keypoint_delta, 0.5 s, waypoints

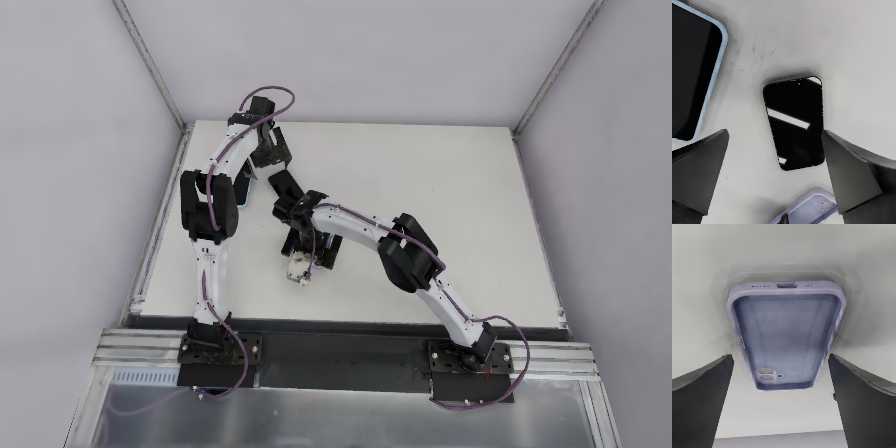R -53 923 460, -2 100 1, -95 -2 30, 89. L -201 868 684, -8 91 40, 92 -9 39, 89. Camera 949, 0 87 49, 100 0 0

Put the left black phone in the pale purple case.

R567439514460512484475481533 L510507506495502502491500488
